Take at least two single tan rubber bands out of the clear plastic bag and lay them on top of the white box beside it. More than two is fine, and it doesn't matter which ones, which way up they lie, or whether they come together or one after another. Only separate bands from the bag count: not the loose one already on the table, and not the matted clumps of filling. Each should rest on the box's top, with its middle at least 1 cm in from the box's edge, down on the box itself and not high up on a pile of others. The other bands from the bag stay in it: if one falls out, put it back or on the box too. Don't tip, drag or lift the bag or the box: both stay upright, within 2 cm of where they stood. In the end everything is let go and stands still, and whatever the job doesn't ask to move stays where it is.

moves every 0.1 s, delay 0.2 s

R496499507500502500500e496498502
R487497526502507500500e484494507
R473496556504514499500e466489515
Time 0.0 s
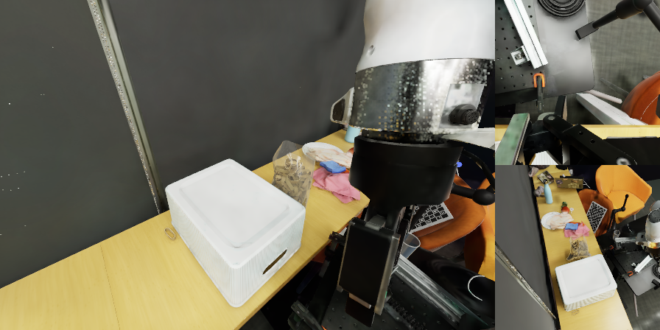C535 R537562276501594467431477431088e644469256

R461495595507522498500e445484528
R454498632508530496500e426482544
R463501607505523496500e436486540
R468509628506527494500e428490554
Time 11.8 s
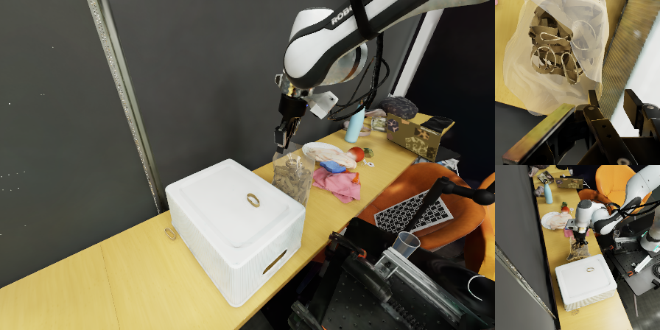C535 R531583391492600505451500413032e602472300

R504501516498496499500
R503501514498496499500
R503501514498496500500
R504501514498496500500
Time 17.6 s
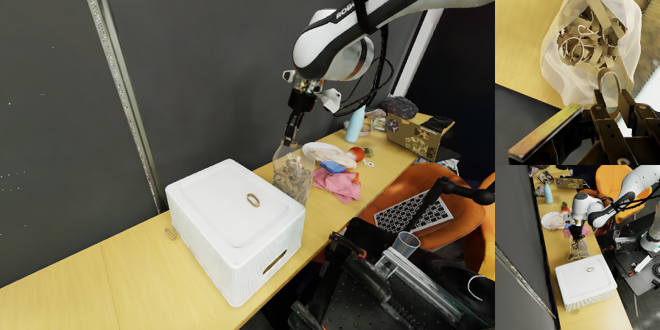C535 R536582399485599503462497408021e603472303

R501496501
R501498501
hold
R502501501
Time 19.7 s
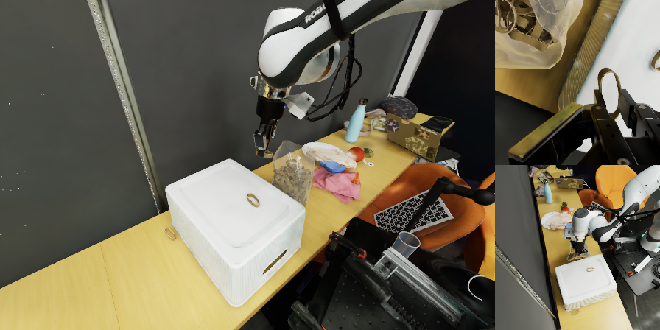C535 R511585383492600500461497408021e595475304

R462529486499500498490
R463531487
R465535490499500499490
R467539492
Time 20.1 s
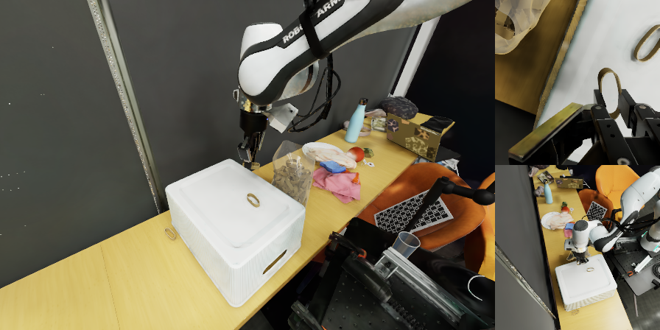C535 R502592376495600498461497408021e589479306

R474536497
R480532501
R486525504
R490520505
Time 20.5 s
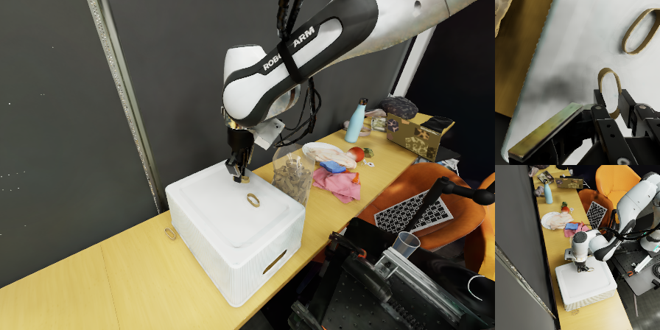C535 R496602373497600497461496408021e584484309

R491513505
R492507504
R493504504502500502521
R493502504502500502521
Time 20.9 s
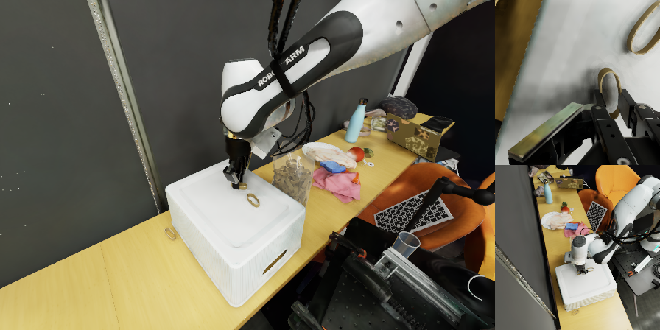C535 R495607373497600497461496408021e582486311

R493502504501500502521
R493502503501500502514
R494490502
R496478501
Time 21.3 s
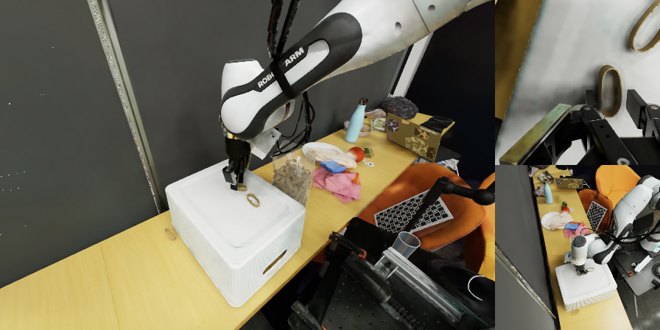C535 R495607373496600498461496408042e582486311

R497462500500500501540
R501450498500500500540
R504443495499500499540
R506442493498500499534
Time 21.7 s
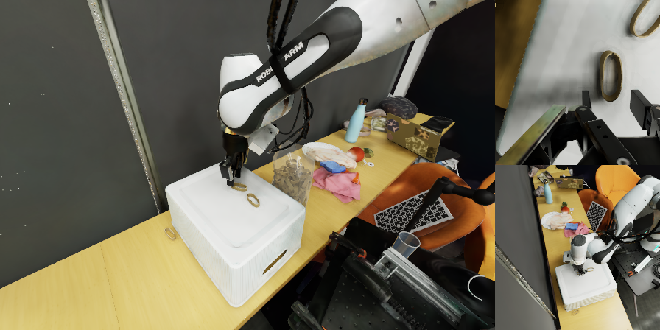C535 R492601376494600500461498408054e582485310

R507458492498500499524
R507475491497500499515
R507490491497501499506
R506497491496501499500
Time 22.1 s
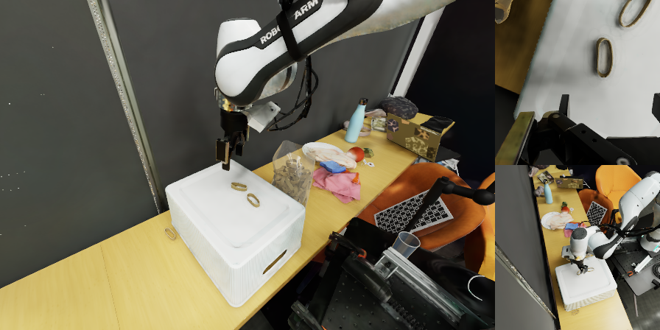C535 R492587376494600501462499408088e585482307

R506499492496501499500
R505499492496500499500
R504498493497500500500
R502497495
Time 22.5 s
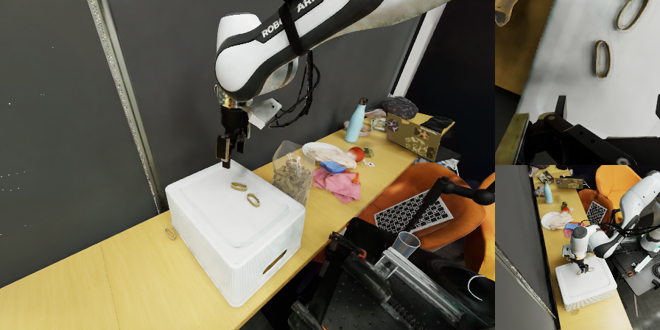C535 R493587375496600500461498408087e586481307

R502497497
R502497498
R502498499
R502499499
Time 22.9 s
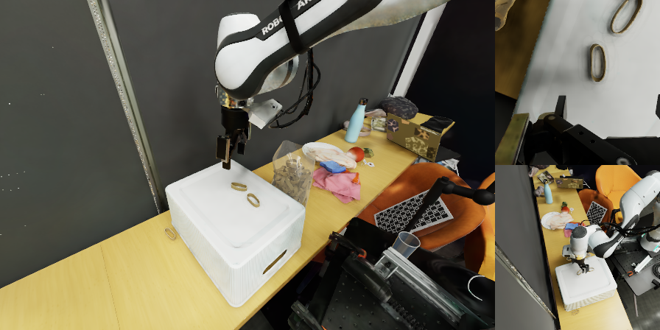C535 R493586374496600498460496408087e586481306

hold
hold
hold
hold
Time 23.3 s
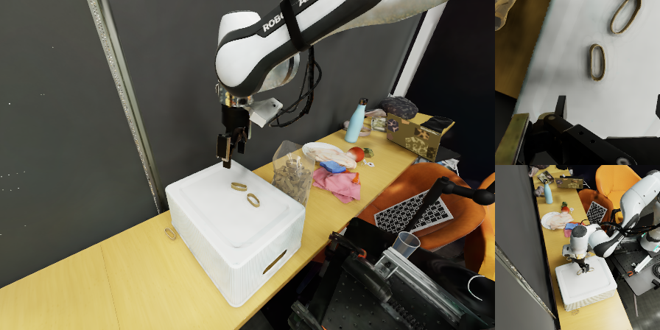C535 R493586374495600498461496408087e586481306

hold
hold
hold
hold
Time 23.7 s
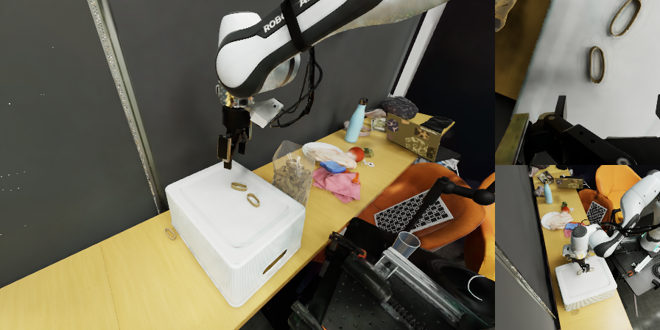C535 R494586373496600498461496408087e586480306

hold
hold
hold
hold
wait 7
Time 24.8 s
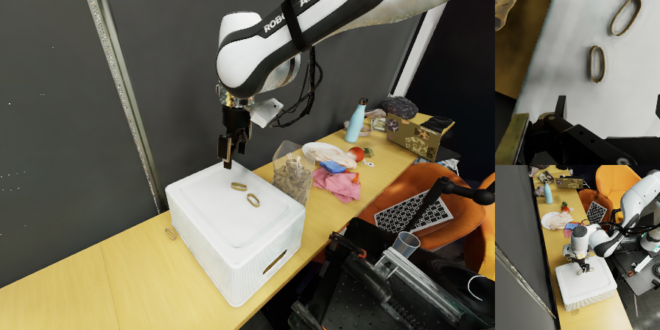C535 R494586374495600498461496408087e586480306

done
